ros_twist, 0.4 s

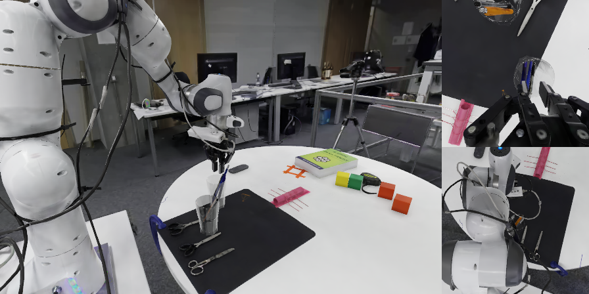R 496 161 163, -7 -1 -100, -44 90 2, 24. Camera 132 -586 579, 42 83 -37, 89 -46 -3

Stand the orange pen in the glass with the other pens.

twist: {linear: {x: -0.039, y: -0.117, z: 0.017}, angular: {x: 0.22, y: 0.16, z: 0.34}}
gripper: {position: 0.024}
